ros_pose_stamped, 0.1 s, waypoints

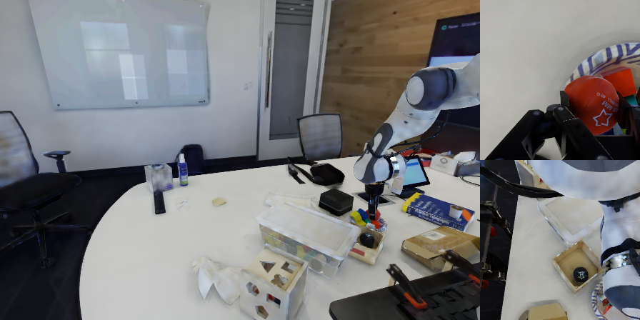R 595 -251 52, -5 -18 -98, -63 77 -11, 49. Camera -151 621 662, 89 -29 -35, -30 -95 1
pose: {position: {x: 0.5946, y: -0.2508, z: 0.0518}, orientation: {x: 0.328, y: -0.940, z: 0.075, w: 0.052}}
gripper: {position: 0.0494}

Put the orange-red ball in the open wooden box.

pose: {position: {x: 0.5851, y: -0.2478, z: 0.0918}, orientation: {x: 0.328, y: -0.940, z: 0.074, w: 0.057}}
gripper: {position: 0.0088}
